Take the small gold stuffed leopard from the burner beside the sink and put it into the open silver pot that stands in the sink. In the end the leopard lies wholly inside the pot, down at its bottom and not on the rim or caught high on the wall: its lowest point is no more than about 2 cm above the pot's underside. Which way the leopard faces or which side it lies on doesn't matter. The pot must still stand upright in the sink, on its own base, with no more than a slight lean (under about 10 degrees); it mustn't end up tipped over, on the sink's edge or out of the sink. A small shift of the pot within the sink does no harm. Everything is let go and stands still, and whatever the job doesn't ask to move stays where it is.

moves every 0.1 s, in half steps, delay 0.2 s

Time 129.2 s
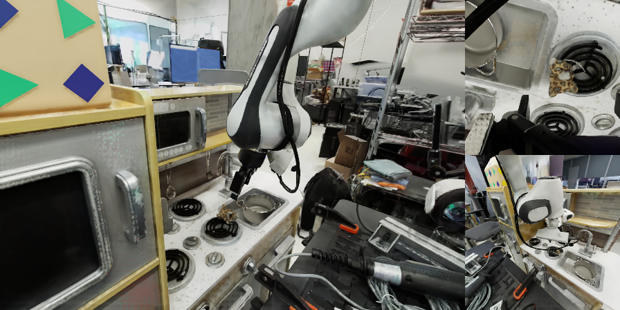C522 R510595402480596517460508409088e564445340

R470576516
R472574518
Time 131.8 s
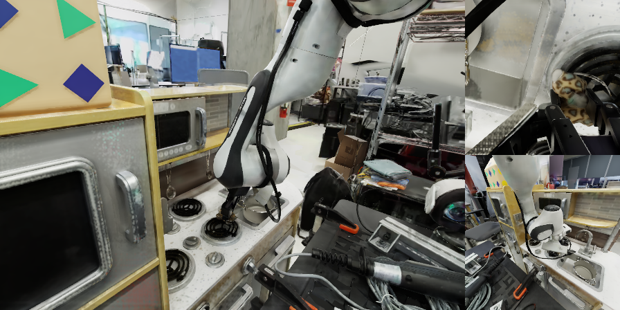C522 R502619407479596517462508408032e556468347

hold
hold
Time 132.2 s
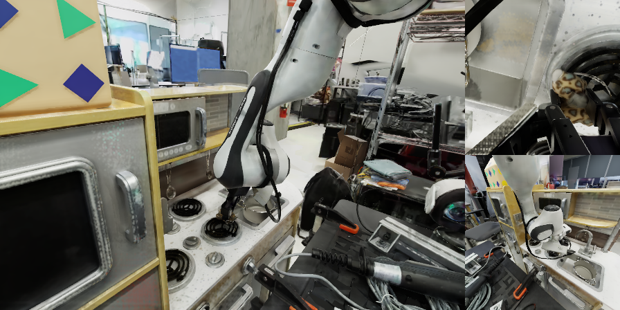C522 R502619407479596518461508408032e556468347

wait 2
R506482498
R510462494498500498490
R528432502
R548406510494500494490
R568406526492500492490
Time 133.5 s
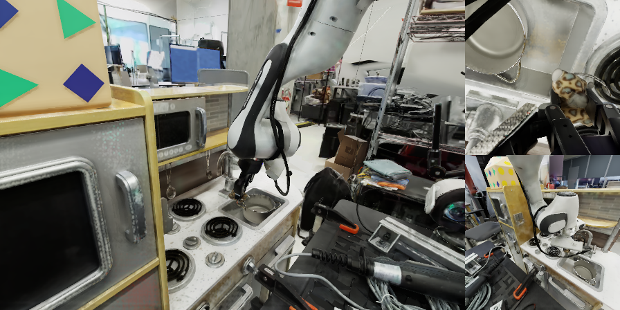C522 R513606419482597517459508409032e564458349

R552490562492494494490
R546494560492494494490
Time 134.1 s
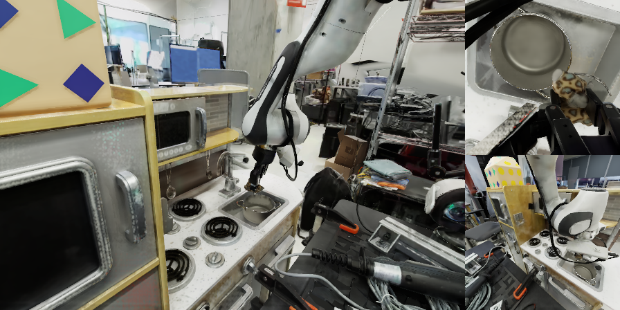C522 R526605432486598513459507409032e570459354

R516516528494492496490
R512514522494494496490
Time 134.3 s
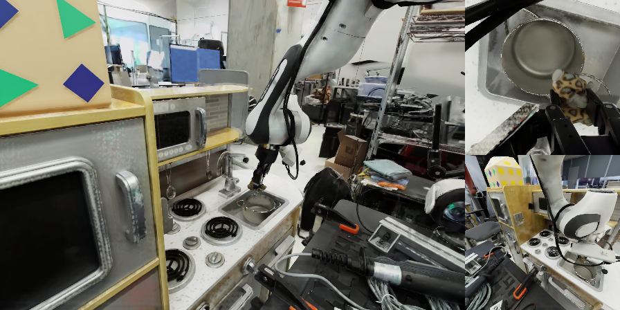C522 R529606436487598513459506409032e571461355

R508512518494494498490
R508510514494494498490
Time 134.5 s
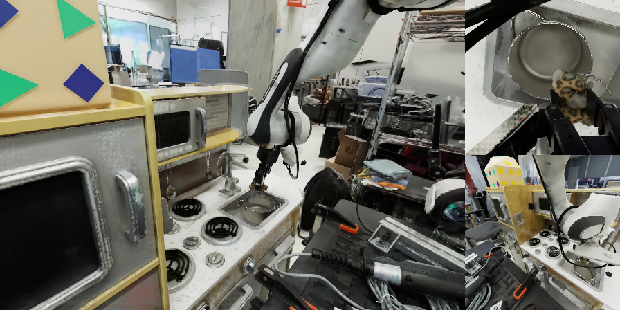C522 R531607438488598512459506409032e572463357

R508510514494494498490
R510510512494492496490
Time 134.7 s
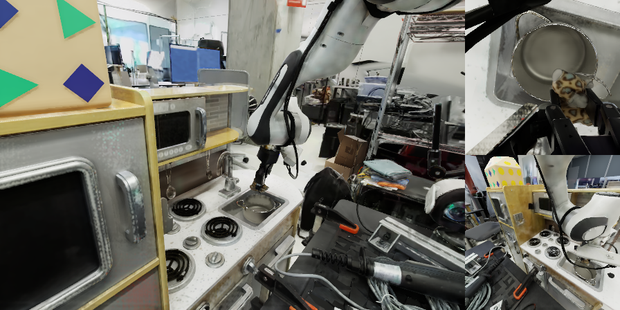C522 R532608439488599512459506409032e572464357

R510510512496492496490
R506508510496494498490
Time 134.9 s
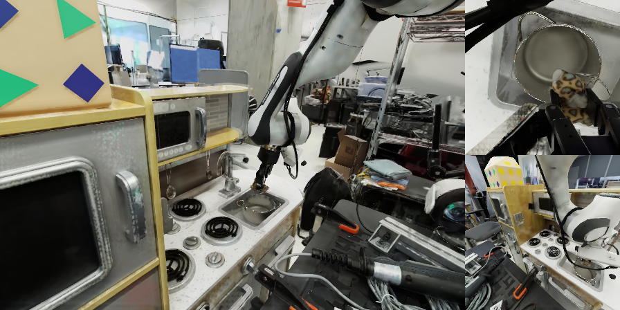C522 R532609440488599511459505409032e572465358

R504506506496494498490
R502502502496494498490
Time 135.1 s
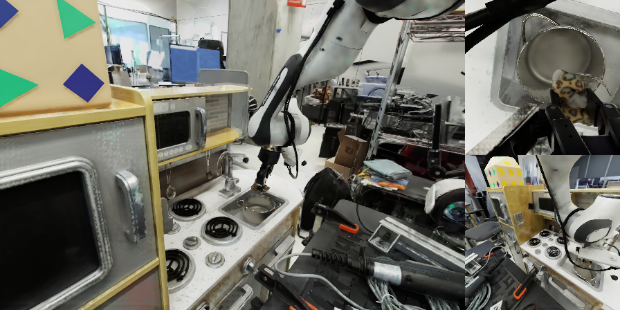C522 R533610441489599511459505409032e572466358

R500500500496494498490
R500498498496494500490
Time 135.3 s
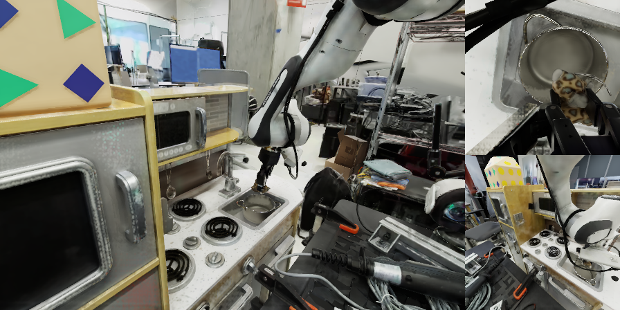C522 R533611442489599511459506409032e572467358

R500496498496494500490
R500496500496494500490
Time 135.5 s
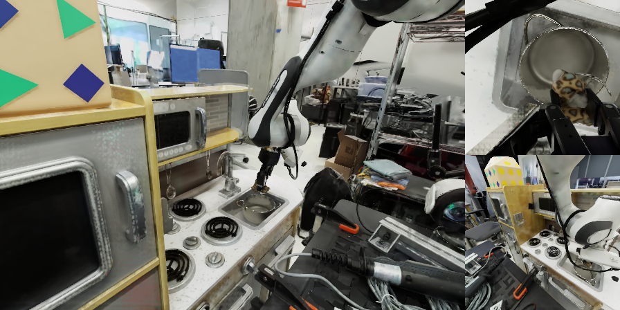C522 R533611442489599511460506409032e572467359

hold
hold
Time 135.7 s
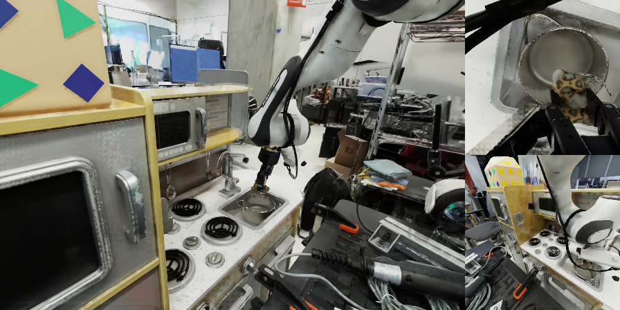C522 R533611442489599510461505408032e572467359

hold
hold
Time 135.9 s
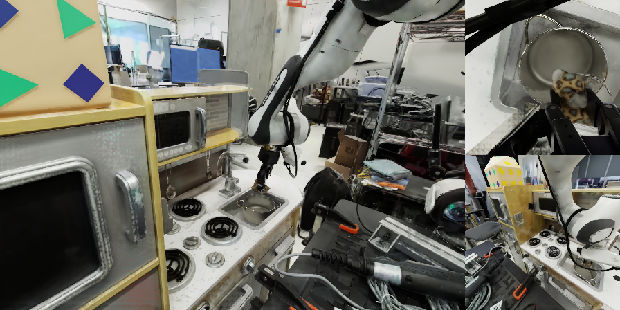C522 R533610442489599509462504408032e573467359

hold
hold
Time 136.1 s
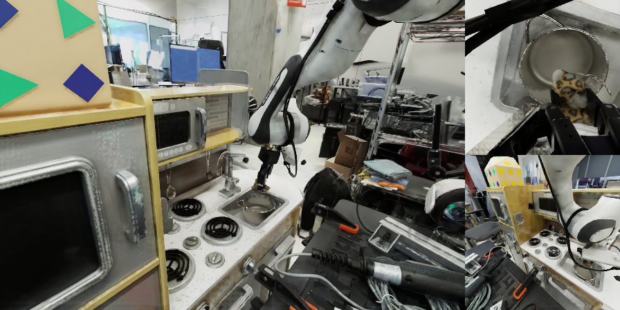C522 R534610442489599509463504407032e573467359

R496524500
R494546502
R492574504
R490592508
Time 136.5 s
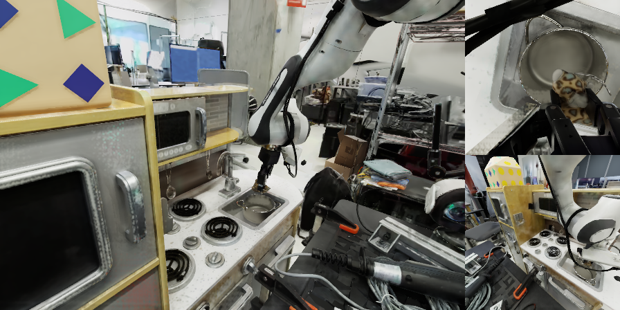C522 R534611442490599508462504407032e573468359

R488584512
R486578516
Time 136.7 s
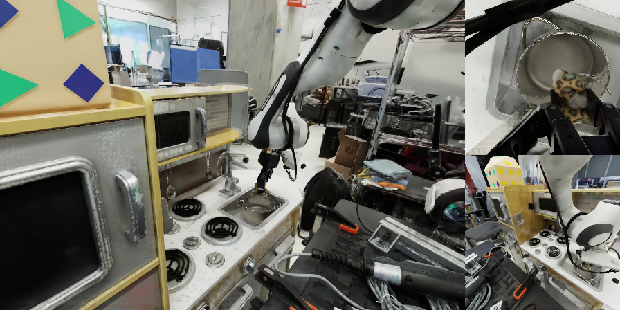C522 R534616441490599507463503407032e572472360

R484566518
R484554518506502504490
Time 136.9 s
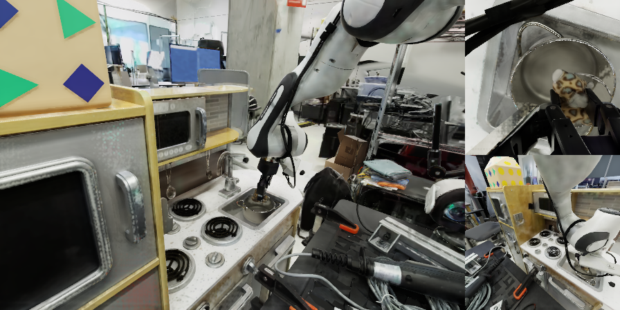C522 R534622441491599506463503407032e572477361

R484542518506502504490
R486536516506502504490
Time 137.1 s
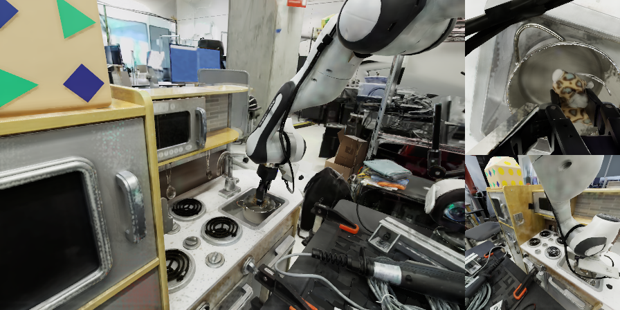C522 R534627441491599506463502407032e571482361

R486530516504502504490
R486526514504502504490
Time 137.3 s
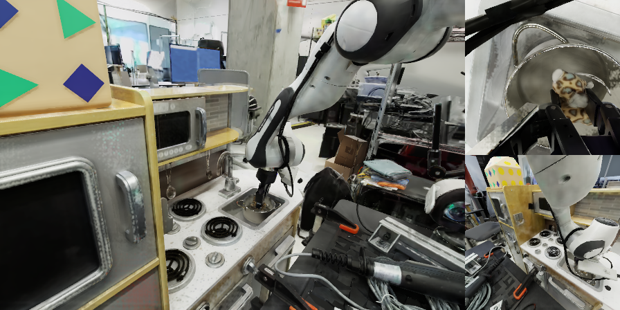C522 R534630441491599506463503407032e571485361

R488524512504504504490
R490522510504504504490
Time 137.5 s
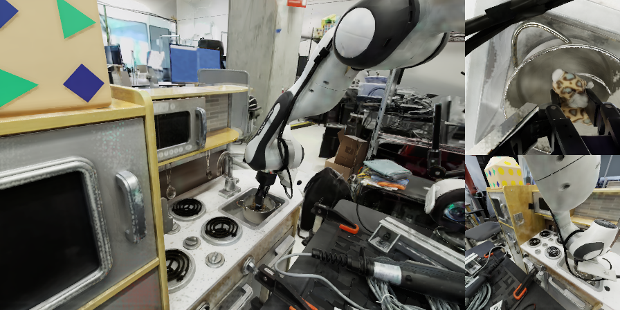C522 R533632442491599507463503407031e571487362

R490522510
R490520510
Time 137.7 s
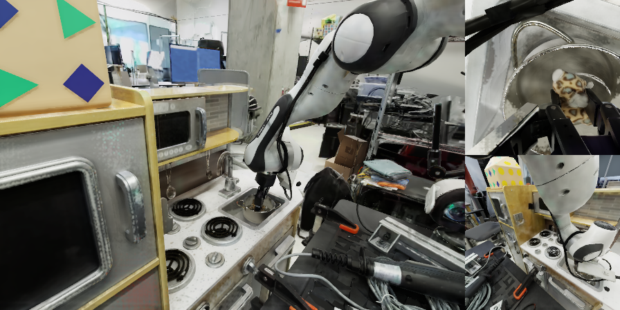C522 R533634442491599507463503407031e571489362

R490516510504504504521
R490510508504504504521
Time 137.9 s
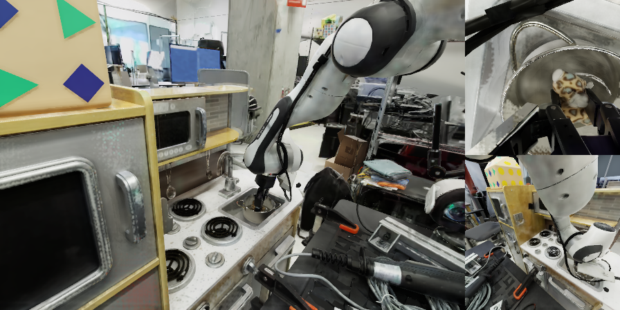C522 R533635442491599507463503407031e571490362

R490506508504504504521
R490502508504504504514
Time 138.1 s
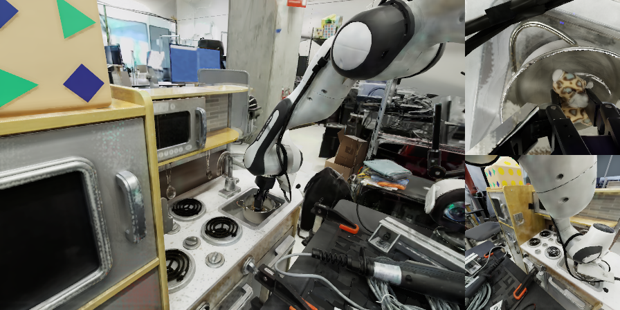C522 R533636442491599507463503407035e571491362

R490502508504504504505
R492502506
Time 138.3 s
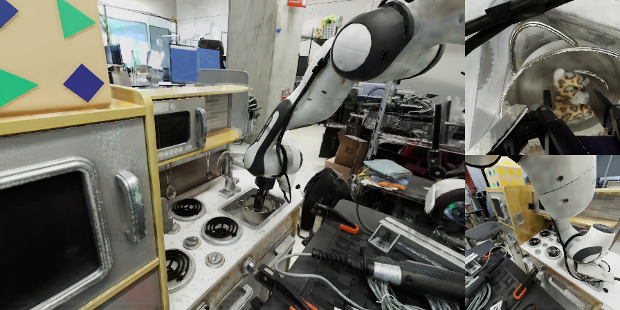C522 R533637442491599507463503407049e571492362

R494504504
R496504502
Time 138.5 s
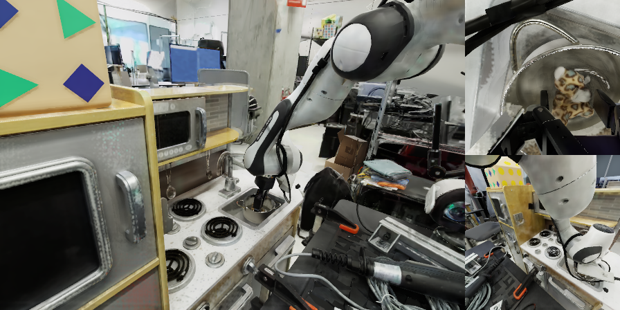C522 R533636443490599508463503407052e571492362

hold
hold
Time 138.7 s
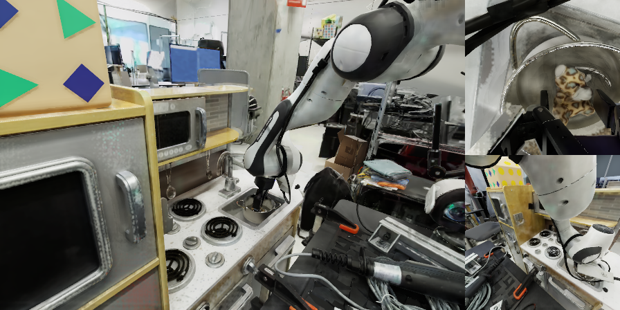C522 R532637443489599508463504407052e571492362

hold
hold
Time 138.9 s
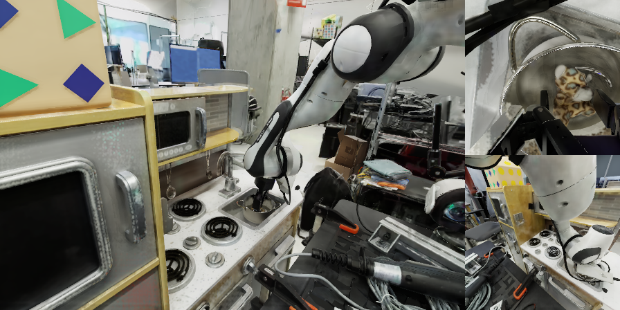C522 R532637443489599509462504408052e571493362

hold
hold
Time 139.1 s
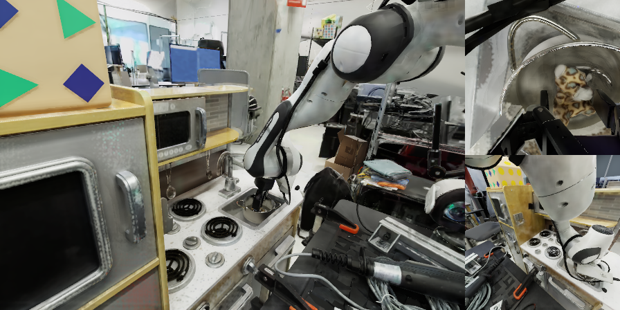C522 R532637443489599509462504408052e571493362

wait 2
R502478498
R504458498
R506426494
R510396488
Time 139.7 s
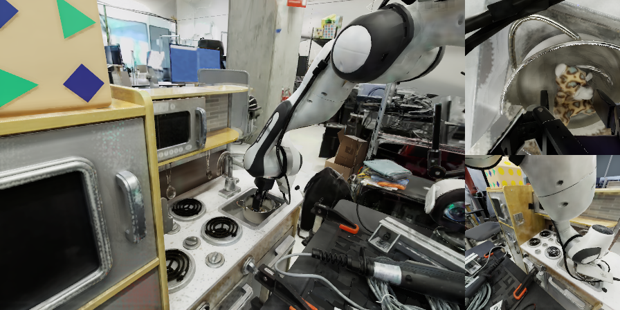C522 R532637444489599509461504408052e571492362

R518370476496498498536
R526356466496498496536
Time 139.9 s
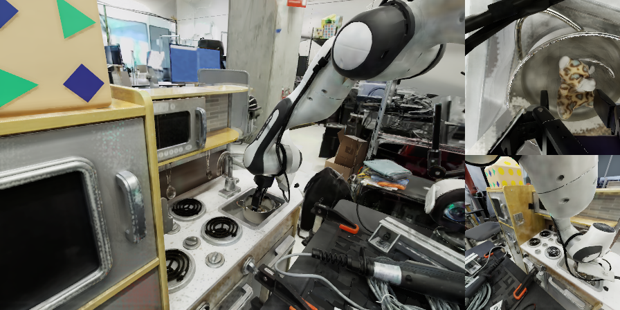C522 R531633445488599510461505408052e571490362

R534352456494498496533
R542354446492498496524
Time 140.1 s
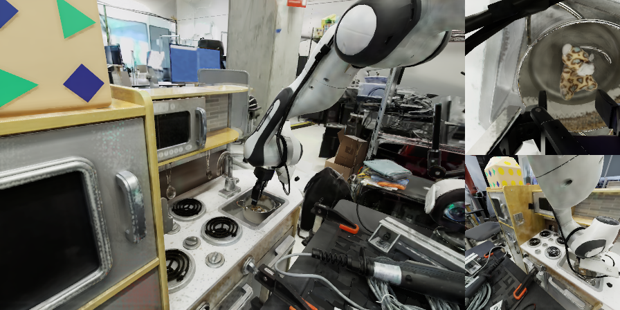C522 R530626447488599512461506408060e572484362

R546370442492498494515
R548386440492498494506
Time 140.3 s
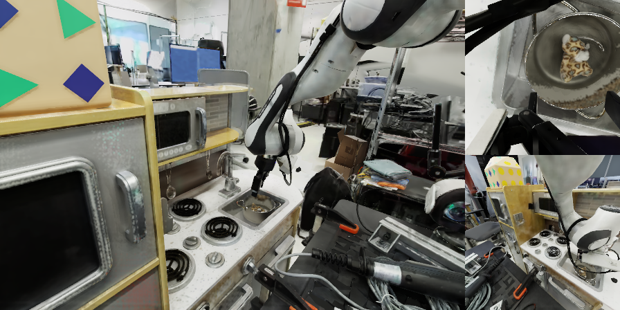C522 R531616447487598512461506408077e572475361

R542422446492496494500
R536452452492496494500
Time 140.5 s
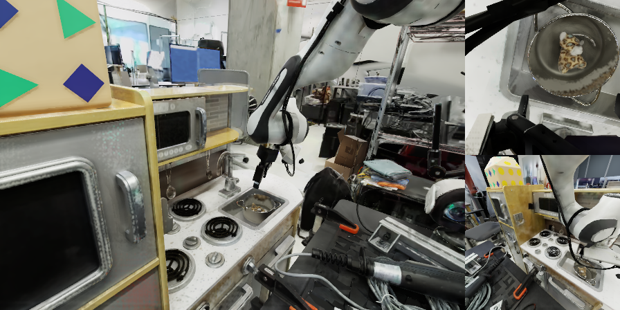C522 R532607446487598512460506408088e574467359

R532474458492496494500
R528486466494496494500
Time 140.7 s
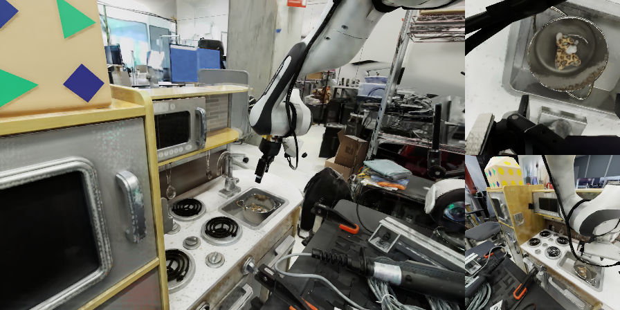C522 R533602444487598512460506408088e574461357

R526488470494496494500
R524486474496496494500
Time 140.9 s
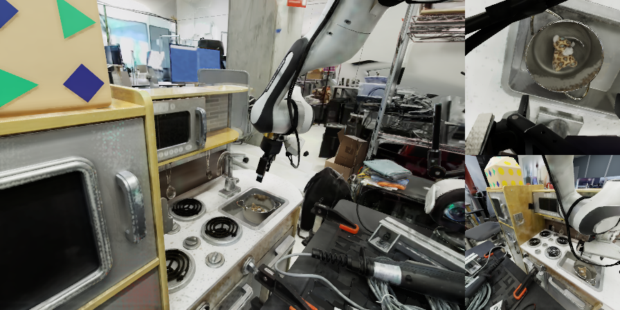C522 R534601443487599511460505408088e575460357

R520484480496496496500
R514486486498496496500
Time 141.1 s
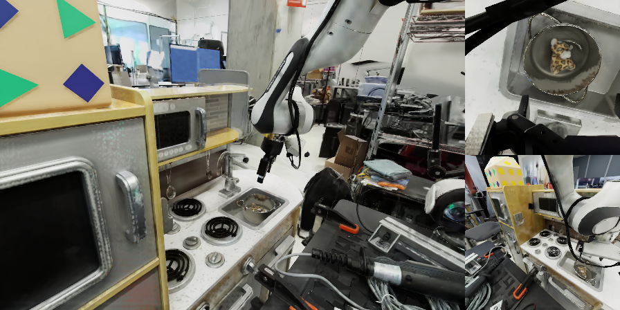C522 R535601441488599510460505408088e575459357

R506490492
R502496496
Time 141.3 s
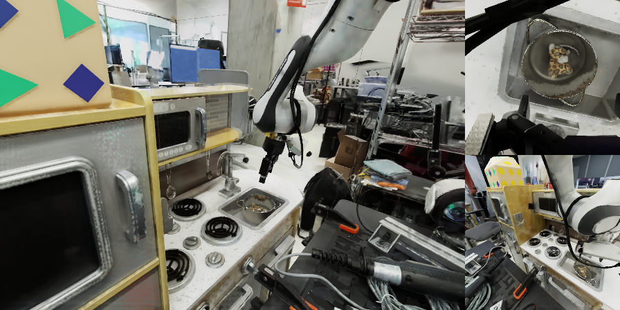C522 R536600440489599509461504408088e575458356

hold
R498506502
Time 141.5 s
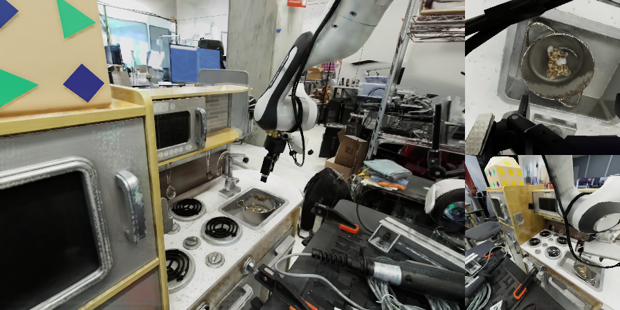C522 R537599439489599509461504408088e576456355

R496506504
R496506504
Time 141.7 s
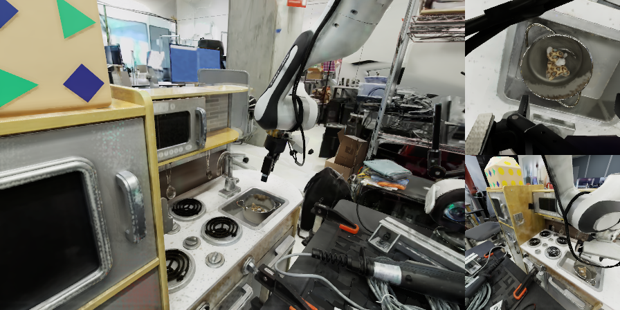C522 R537599439489599508462504408088e576456355

R498506506
R498506506
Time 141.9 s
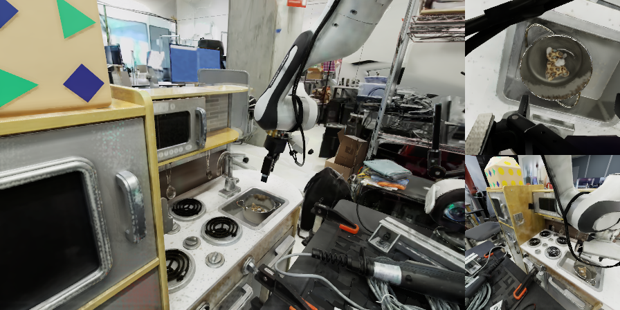C522 R537599439490599508462504408088e576456355

R498506506
R498506506
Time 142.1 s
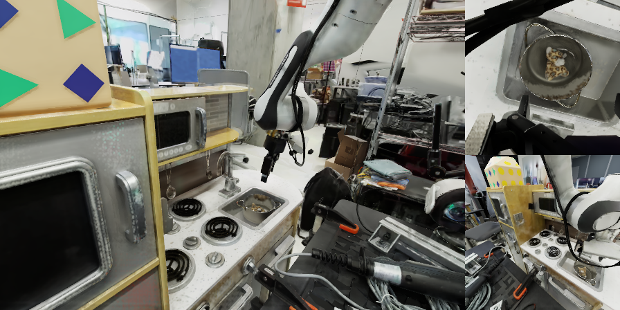C522 R537599438490599508462504408088e575456355

R498506506
R496504506
R496504506
R496504506
R496502506
R496502506
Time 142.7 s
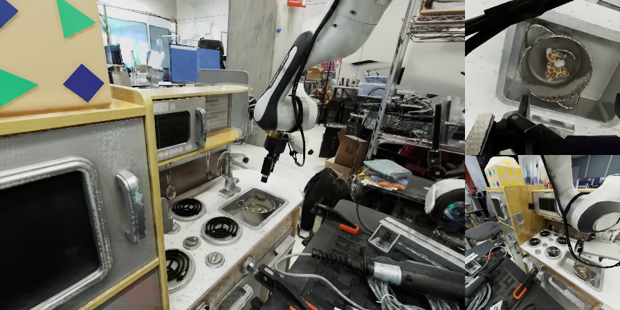C522 R537599439490599508462504408088e575456355

R498500504
hold
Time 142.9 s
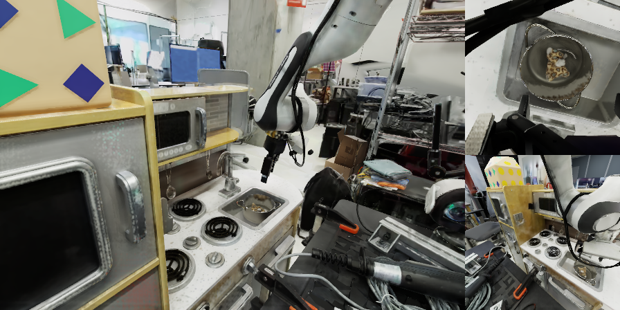C522 R537599439490599508462504408088e575456355

hold
hold
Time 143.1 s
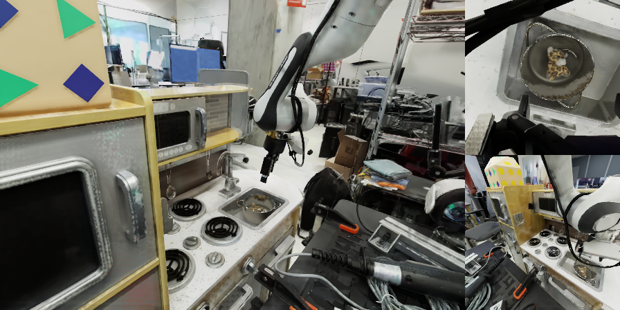C522 R537599439490599509462504408088e575456355

hold
hold
